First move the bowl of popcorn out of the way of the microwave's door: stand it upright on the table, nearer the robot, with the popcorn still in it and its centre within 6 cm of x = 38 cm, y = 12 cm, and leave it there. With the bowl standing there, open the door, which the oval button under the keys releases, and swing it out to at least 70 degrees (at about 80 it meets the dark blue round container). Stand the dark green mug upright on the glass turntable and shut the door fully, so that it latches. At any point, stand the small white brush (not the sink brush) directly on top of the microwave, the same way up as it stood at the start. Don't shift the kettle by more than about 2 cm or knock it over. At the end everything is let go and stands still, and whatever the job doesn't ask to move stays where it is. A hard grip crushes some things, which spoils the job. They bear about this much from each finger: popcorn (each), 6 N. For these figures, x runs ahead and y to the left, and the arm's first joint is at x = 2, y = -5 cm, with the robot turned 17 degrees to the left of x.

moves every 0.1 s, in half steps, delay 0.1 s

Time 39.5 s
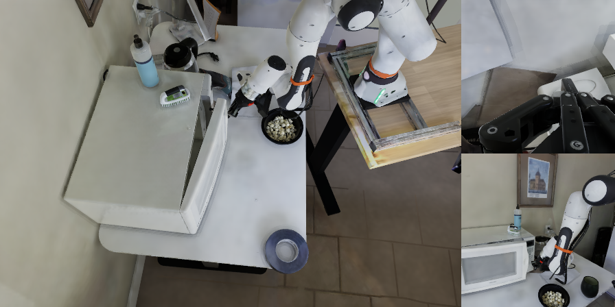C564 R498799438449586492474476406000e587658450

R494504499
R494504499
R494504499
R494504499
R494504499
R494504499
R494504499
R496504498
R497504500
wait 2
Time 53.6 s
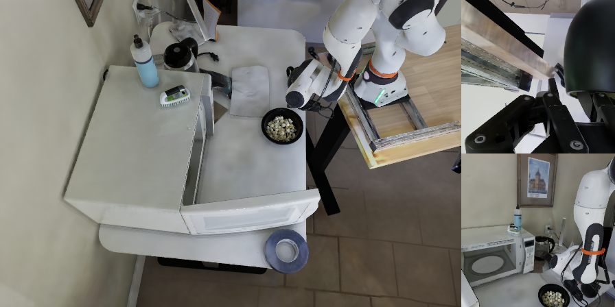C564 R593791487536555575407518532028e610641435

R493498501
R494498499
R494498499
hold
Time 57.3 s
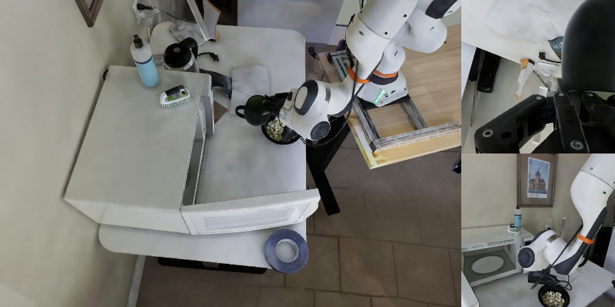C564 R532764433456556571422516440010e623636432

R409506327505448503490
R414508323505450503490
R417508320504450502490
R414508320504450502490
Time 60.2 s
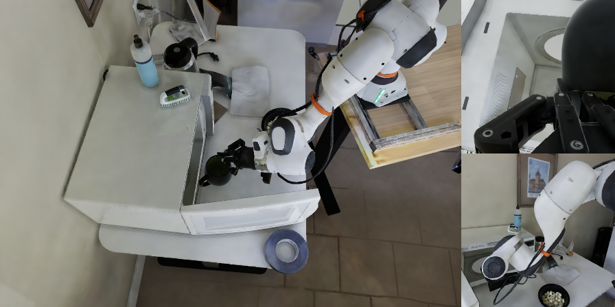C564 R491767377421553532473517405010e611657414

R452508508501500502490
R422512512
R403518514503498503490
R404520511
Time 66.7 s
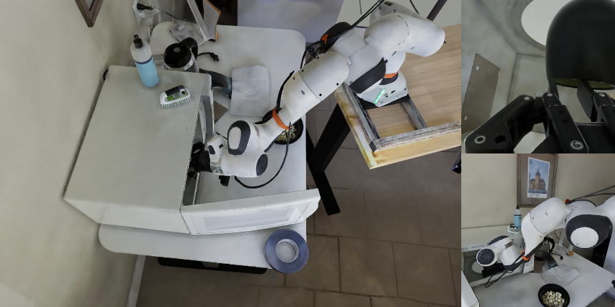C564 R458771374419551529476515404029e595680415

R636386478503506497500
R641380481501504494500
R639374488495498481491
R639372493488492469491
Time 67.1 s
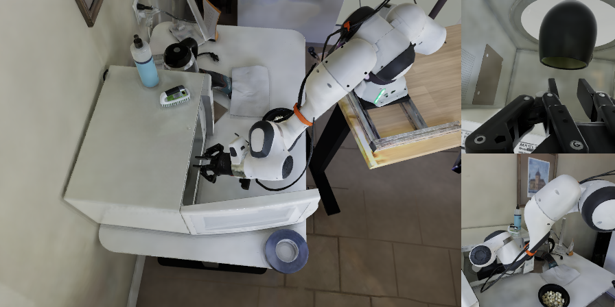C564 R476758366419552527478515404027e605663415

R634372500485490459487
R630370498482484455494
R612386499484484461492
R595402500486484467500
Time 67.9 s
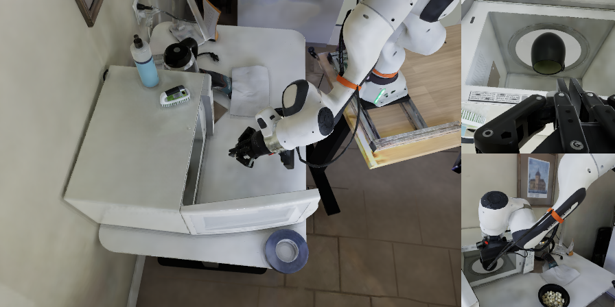C564 R504735363436576511490506401010e620637433

R498480501501496494500
R493482501
R492478499
R490478498
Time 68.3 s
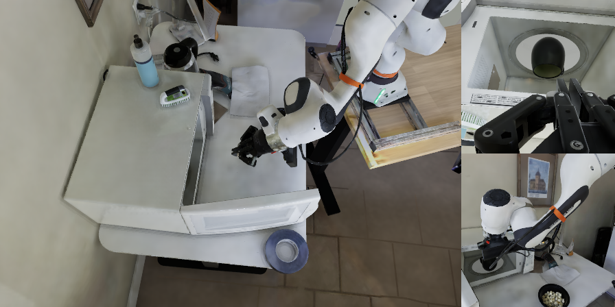C564 R505736364437577511491507401010e621636435

R490476498
R490480498
R492488496
R495496497
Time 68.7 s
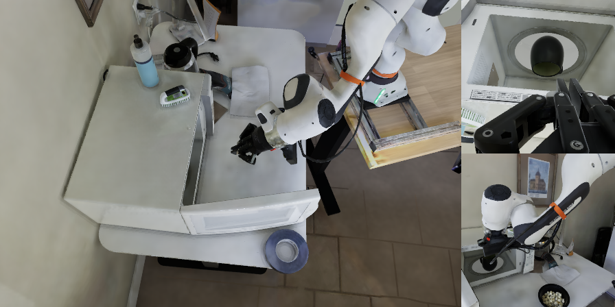C564 R505732364438578510492506400010e621635436

R496502498
R497506500
R497506500
R497506500
R497504500
R497504500
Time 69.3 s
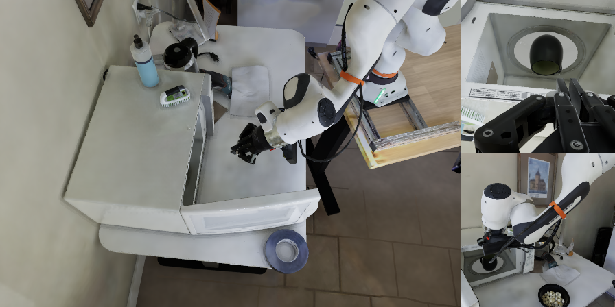C564 R504732364438578510492507401010e621635436

hold
hold
hold
hold
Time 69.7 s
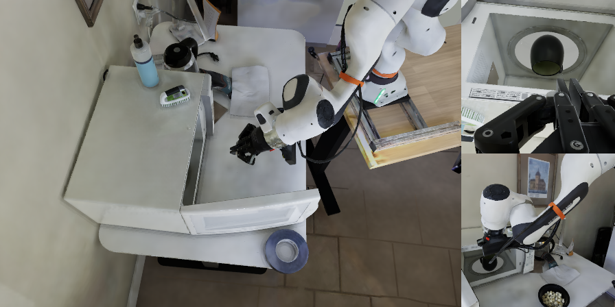C564 R504733364438578510492507401010e620636435

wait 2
R517498476498498494500
R534496452498496488500
R559494414498490478495
R576492387497486471495
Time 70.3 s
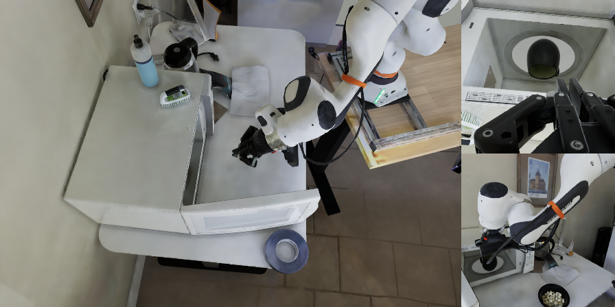C564 R508733358442581509493506400009e620636434

R587490368496484467494
R587490360498482466500
R583492358497482464500
R581494355497482464500
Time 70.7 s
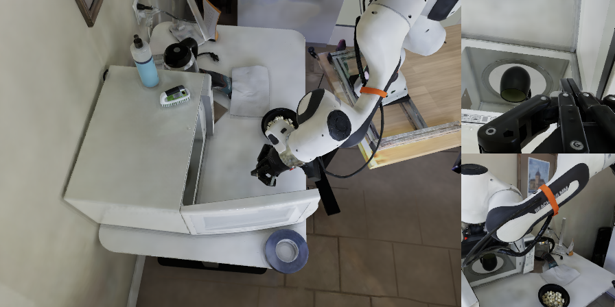C564 R525731338457590502502504400004e620639430

R578500358497482464500
R573504358497482464500
R553540390497486471490
R533572420498490481496
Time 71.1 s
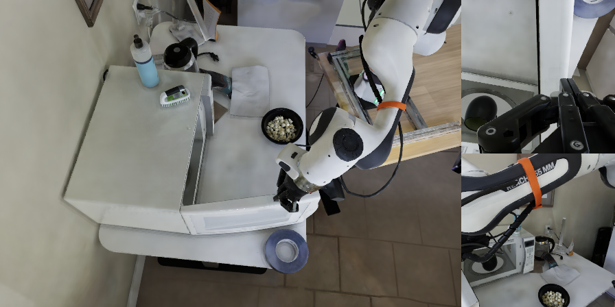C564 R540731318476597498512500401003e618645422

R508594462500494490500
R495600491
R490572513
R488544530
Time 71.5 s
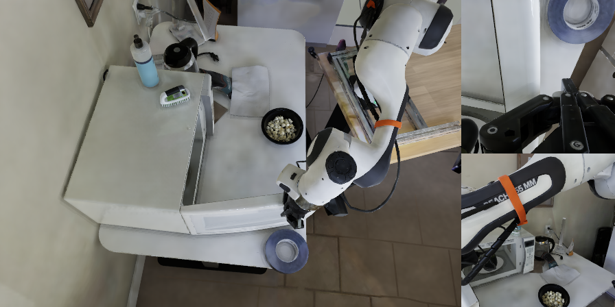C564 R543746314481598499514501401000e615651418

R492518553495500507500
R494504572496500508500
R500492598496502508500
R501492622498502510500
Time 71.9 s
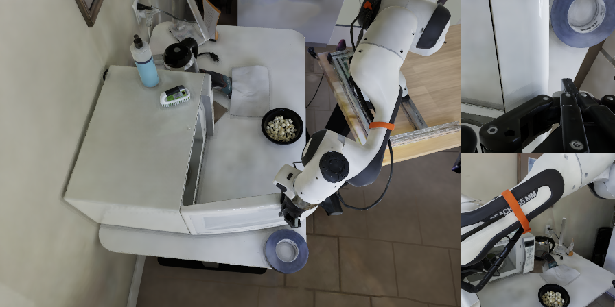C564 R542749319481598497513500401000e614649420

R498494653499502511500
R498494676499504511500
R488494695500502513500
R484494706500502513500
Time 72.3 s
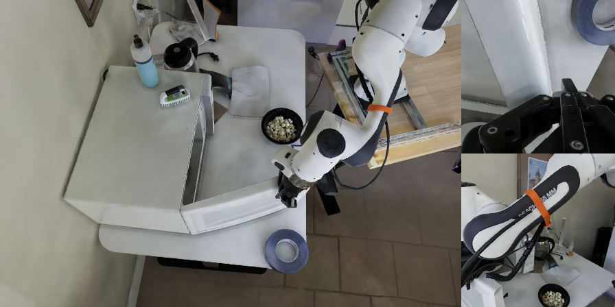C564 R540749337479598497511499401000e618640430

R471494706500502513500
R461494704499502511500
R448494694499502511500
R437494682499500511500
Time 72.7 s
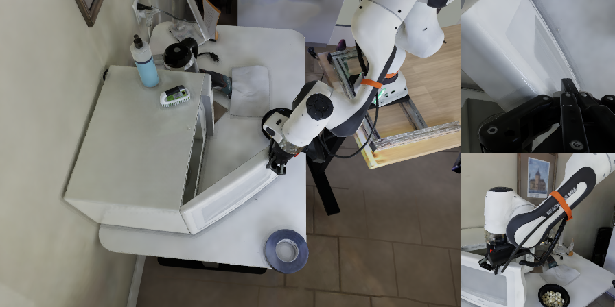C564 R532749364475597498508500400000e622633441

R425494668499500511500
R415494656497500513500
R403492640496502511500
R394492629496502511500
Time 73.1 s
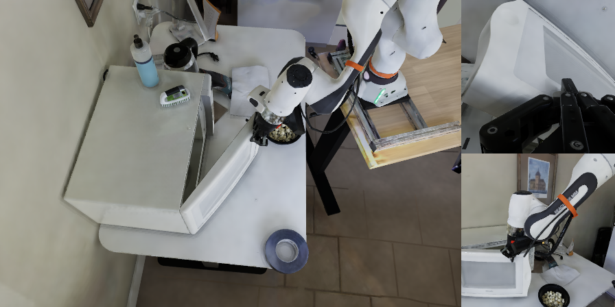C564 R518749387472596499506501400000e621631448

R392492611496502508500
R385496593496500508500
R391498565496500508500
R397502547496500508500
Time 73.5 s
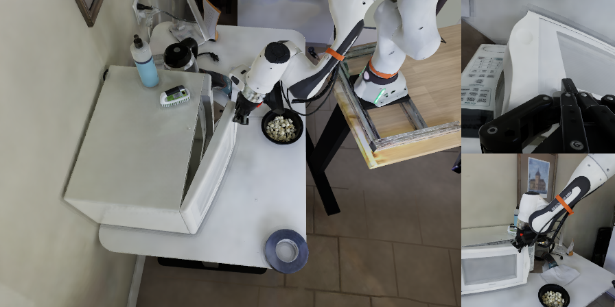C564 R503748404470595499504501400000e617632451

R407504534496500508500
R412502528498500507500
R419500524498500507500
R425500522498500507500
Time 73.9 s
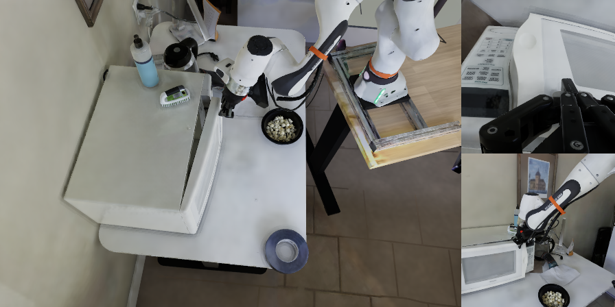C564 R492748408468595499503500400000e612635450

R438498519499498506500
R438496519501498507500
R435494522501500507500
R431494522499500508500
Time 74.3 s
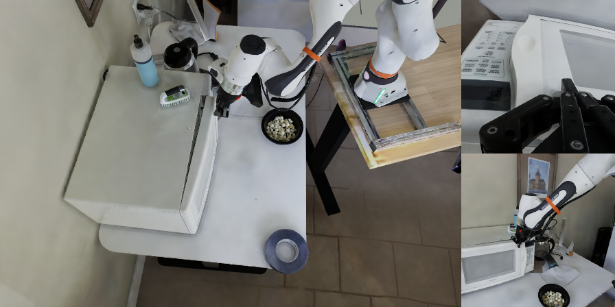C564 R490749408469595499503500400000e609637450

R429494524499500508500
R429494524499500508500
R435494522499500508500
R447494520501500507500
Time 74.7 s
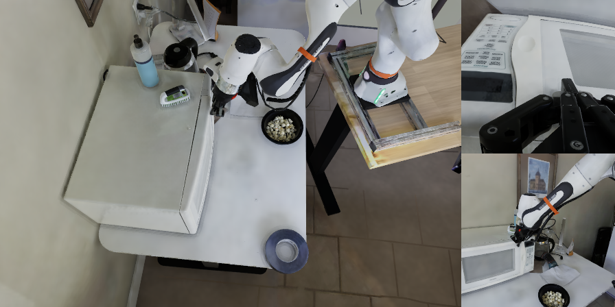C564 R486749409469595499503500400000e607638450

R453494518499498508500
R453492518499498508500
R451492519499498508500
R451492519500500510500
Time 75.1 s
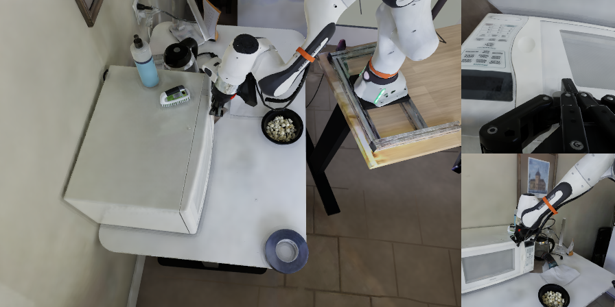C564 R486749409470595499504500400000e607639449

R453492518500500510500
R453492518500500510500
R480486516500500510514
R507480512500500510500
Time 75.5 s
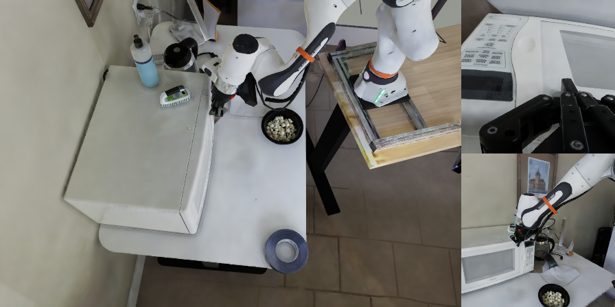C564 R486749409470595499504500400002e607638450

R540468509500500510509
R574456509500500510500
R596444510499502508520
R603436510499502508523
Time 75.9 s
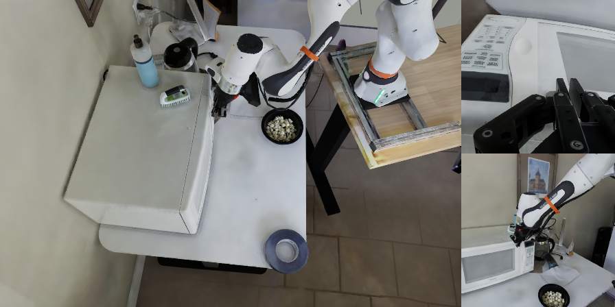C564 R491746407469595498505500400014e611636451

R601430511501502507540
R598430513501504507533
R595434516501504504540
R593436517501504504536
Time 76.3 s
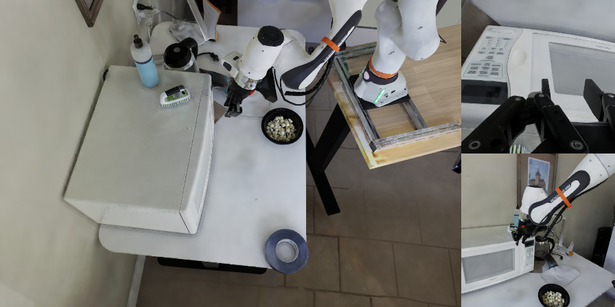C564 R503737405467594497505499400052e622629454

R582446519503504503536
R569456519503504503527
R551472518503504503518
R534486519501504504508
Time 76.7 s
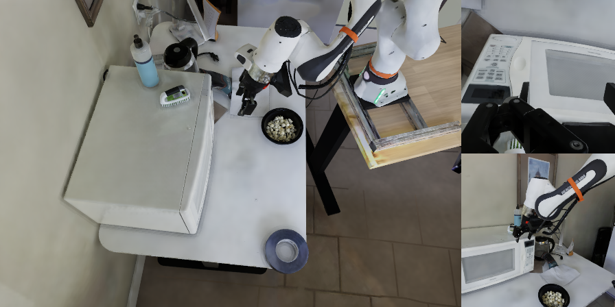C564 R511730405467594497505499400089e630626457

R524494520
R517498517
R513496516
R510494515
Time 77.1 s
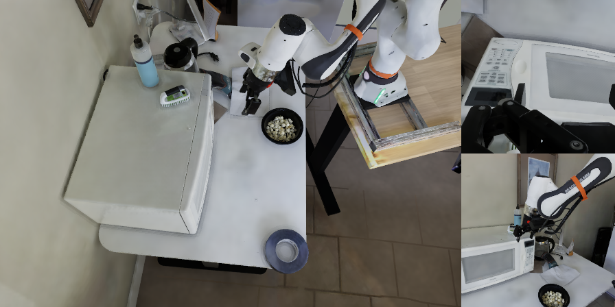C564 R513730406468595498504499400089e633625458

R508494514
R506494511
R502496506
hold
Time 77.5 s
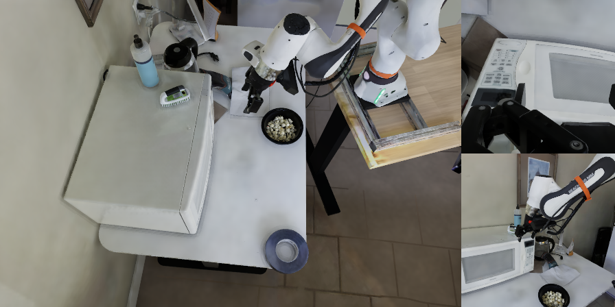C564 R514729408466594499503500400089e634625459

R496502501
R496502498
R496502498
R495502497
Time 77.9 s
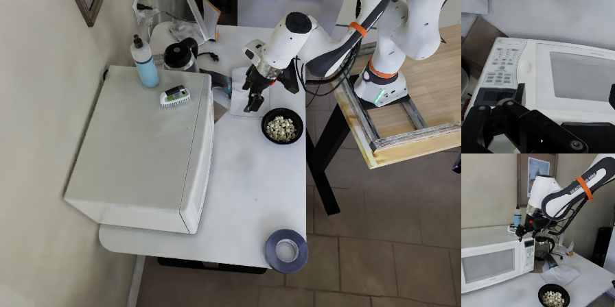C564 R514729408465594498503499400089e635625460

R497502497
R497502497
R497502497
R496502498
R496502498
R496502498
R496502498
R496502498
R496500498
R496498498
R496498498
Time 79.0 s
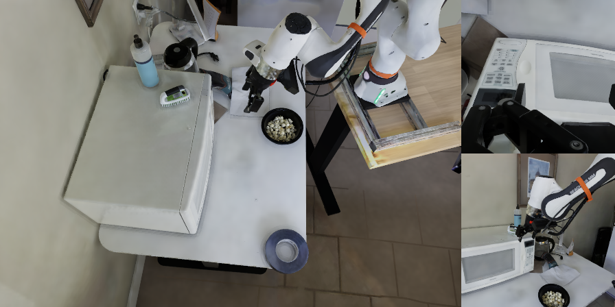C564 R514730408465594498503499400089e635625459

R496498498
hold
hold
hold
hold
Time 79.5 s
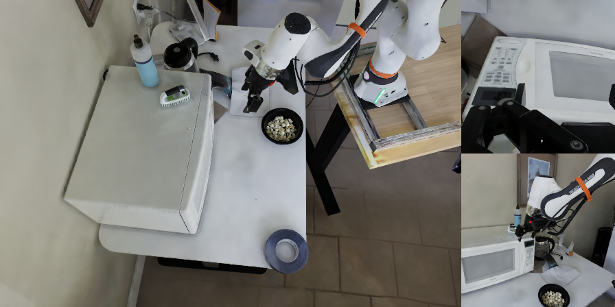C564 R514730407465594498503499400089e634625459

hold
hold
hold
hold
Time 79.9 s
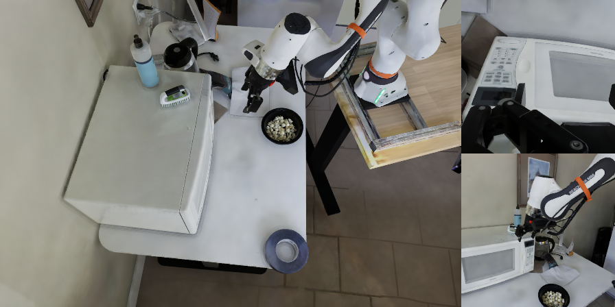C564 R514730407465594498503499400089e634625459

hold
hold
hold
hold
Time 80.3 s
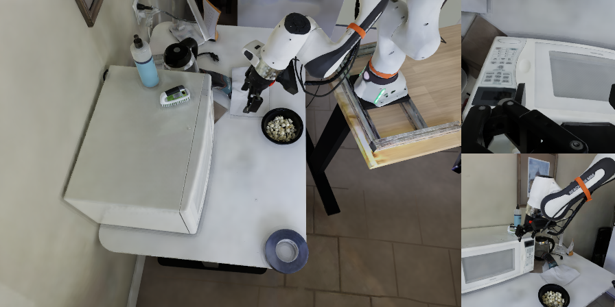C564 R514730407465594498503499400089e634625459

hold
hold
hold
hold
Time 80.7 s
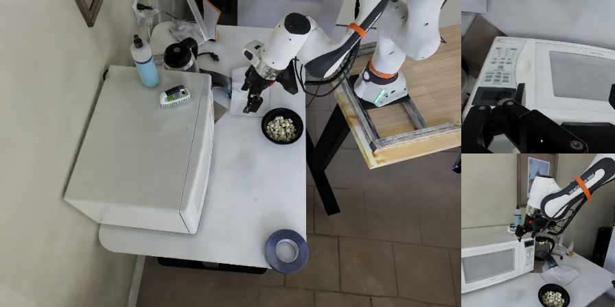C564 R514730407465594498503499400089e634625459

done
